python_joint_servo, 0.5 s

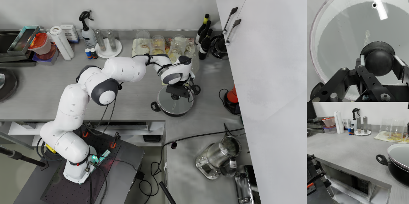R joints -14 40 -27 -90 17 123 -46, 556 -396 176, -7 1 -100, -3 100 1, 46. Camera -99 -479 1332, 43 16 -89, 35 -94 0
arm.servo_j([-0.237, 0.691, -0.463, -1.568, 0.302, 2.146, -0.810])
arm.gripper.move(0.046)

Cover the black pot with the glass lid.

arm.servo_j([-0.246, 0.727, -0.453, -1.512, 0.301, 2.134, -0.799])
arm.gripper.move(0.006)
